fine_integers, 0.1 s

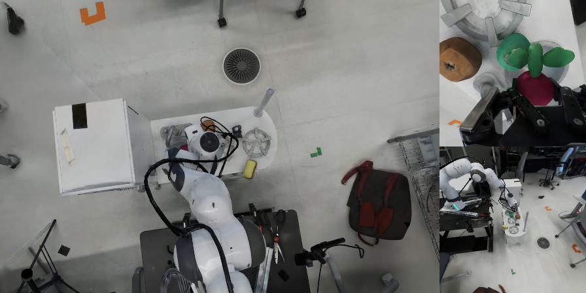R 629 115 89, 3 27 -96, -89 45 10, 53. Camera 496 -5 1439, 10 0 -99, -10 -99 -1
62931,11462,8948,-15275,25323,3289,5253

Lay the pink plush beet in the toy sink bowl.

61920,14344,9659,-14602,25662,3210,1256
